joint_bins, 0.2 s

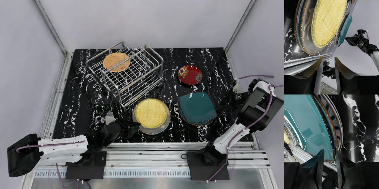R joints -40 108 72 -66 -38 -29, 259 -401 84, 25 57 -78, -17 -77 -61, 19. L joints -66 53 9 15 -20 -107, 148 49 106, 65 -60 -46, 41 -22 88, 21. Camera -169 11 963, 50 1 -86, 0 -100 -1

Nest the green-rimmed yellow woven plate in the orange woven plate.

128 128 128 128 128 128 58 128 137 130 131 127 128 59
